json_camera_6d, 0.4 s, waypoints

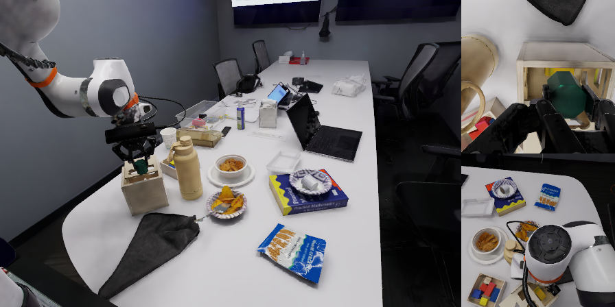R -311 38 785, 4 84 54, -93 23 -29, 37. Camera 620, -6 -85 -52
{"arm": {"position": [-0.311, 0.038, 0.785], "rotation": [0.365, 0.489, -0.792, -0.930, 0.225, -0.290], "gripper": 0.037}}

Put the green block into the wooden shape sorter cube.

{"arm": {"position": [-0.324, 0.033, 0.796], "rotation": [0.365, 0.456, -0.811, -0.929, 0.236, -0.285], "gripper": 0.000}}
